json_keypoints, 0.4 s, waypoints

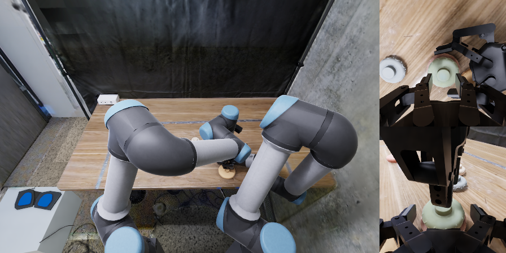R 467 -153 33, 46 79 -41, 87 -50 0, 85. L 471 -153 87, 1 0 -100, -72 -70 0, 37. Camera -121 44 930, 68 -2 -74, -3 -100 0
{"right": {"points": [411.8, -247.6, 82.1, 421.2, -126.6, 32.9, 511.9, -178.8, 33.2]}, "left": {"points": [470.4, -152.9, 207.0, 450.8, -172.8, 86.8, 491.6, -133.0, 87.1]}}

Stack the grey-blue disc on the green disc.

{"right": {"points": [411.7, -247.5, 82.4, 421.3, -126.6, 33.1, 511.9, -178.9, 33.5]}, "left": {"points": [554.2, -68.1, 179.9, 536.5, -89.9, 59.8, 573.3, -46.3, 60.0]}}
